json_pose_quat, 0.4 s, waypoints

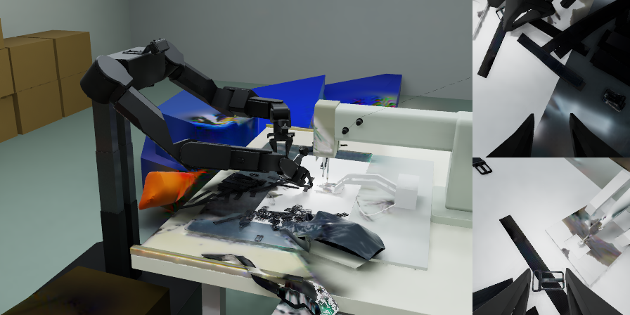R 606 140 17, 51 57 -64, 80 -59 10, 38. L 480 243 72, 17 -38 -91, -91 -41 0, 38. Camera 985 -1670 787, -32 88 -34, 94 34 0
{"right": {"position": [0.606, 0.140, 0.017], "rotation": [0.147, -0.799, -0.427, -0.397], "gripper": 0.038}, "left": {"position": [0.480, 0.243, 0.072], "rotation": [0.116, 0.821, -0.529, 0.179], "gripper": 0.038}}

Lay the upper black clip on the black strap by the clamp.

{"right": {"position": [0.603, 0.137, 0.021], "rotation": [0.146, -0.800, -0.427, -0.396], "gripper": 0.045}, "left": {"rotation": [0.116, 0.820, -0.532, 0.179]}}
